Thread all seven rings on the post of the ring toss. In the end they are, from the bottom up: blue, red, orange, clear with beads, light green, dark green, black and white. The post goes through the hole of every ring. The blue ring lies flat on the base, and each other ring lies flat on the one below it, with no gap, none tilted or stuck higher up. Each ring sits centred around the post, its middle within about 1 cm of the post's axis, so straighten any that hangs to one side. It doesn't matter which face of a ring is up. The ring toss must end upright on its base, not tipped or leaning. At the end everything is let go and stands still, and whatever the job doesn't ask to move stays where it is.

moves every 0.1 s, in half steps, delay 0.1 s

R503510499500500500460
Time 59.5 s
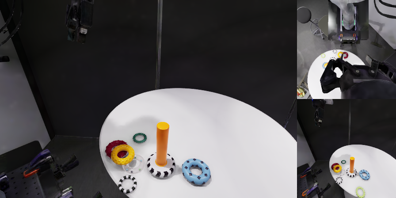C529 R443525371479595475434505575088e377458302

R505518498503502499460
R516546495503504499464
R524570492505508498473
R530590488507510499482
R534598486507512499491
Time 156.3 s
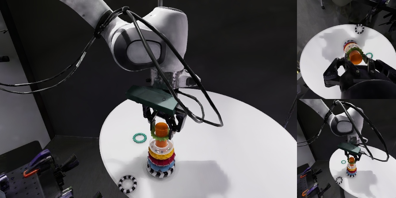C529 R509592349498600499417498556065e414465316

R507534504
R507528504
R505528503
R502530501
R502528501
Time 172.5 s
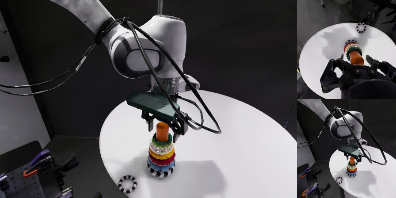C529 R510595349500600500417500556088e415466316

hold
hold
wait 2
R499492497
R499488497
R489482486
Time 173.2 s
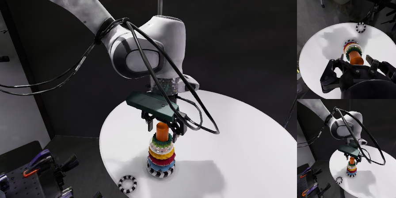C529 R510595349500600500418500557088e415466316

R479476474
R458480454
R438484436503500499500
R444488443
R437502442
R435516443
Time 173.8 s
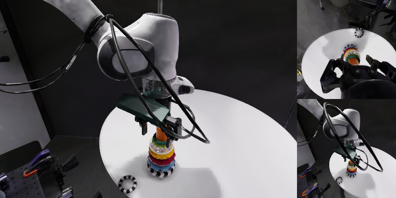C529 R504594342500600500419500559088e409463314

R433528442502494496500
R433544446501494498500
R436556454501494498500
R441560462501494498500
R449568472500492500500
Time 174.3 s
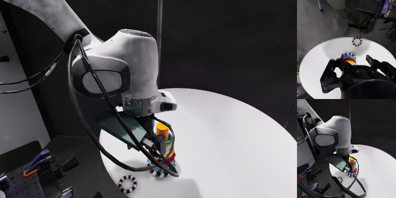C529 R494601334500600501420500559088e405461311

R456576480500492500500
R464584487499492502500
R474586494499492502500
R483582498499492502500
R489572504501492503500
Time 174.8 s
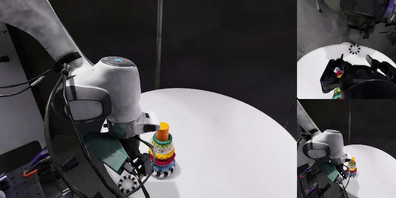C529 R484615330501600500419501559088e410463313

R493560505501494503500
R499542506501494503500
R502534505500494500500
R504528504500492500500
R504526506502492501500
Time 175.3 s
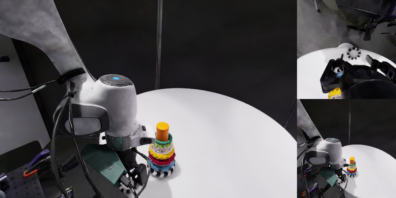C529 R482624330500600500419500559088e417467315

R504526506502492501500
R504526506502494501500
R504522504502494501500
R505522503501494503500
R507520504501492503500
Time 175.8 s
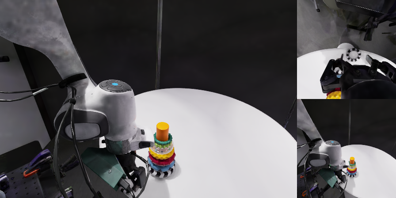C529 R481628331500600500419500559088e420468316

R510516503502492501500
R512512504502494501500
R512508504502494501500
R512506504502494501500
R512506504502494501500
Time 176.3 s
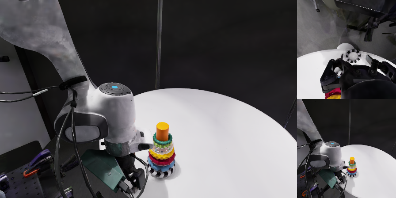C529 R480629331500600500419500559088e421469317

R512506504502494501500
R512506504
R508506502
R506504501
hold
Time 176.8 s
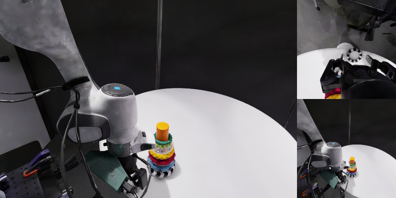C529 R482630331500600501418500557088e422470317

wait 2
R496498500
R496498500
R496498500
R496498500
R496498500
R496498500
R496498500
R496498500500500500460
R496498498500500500460
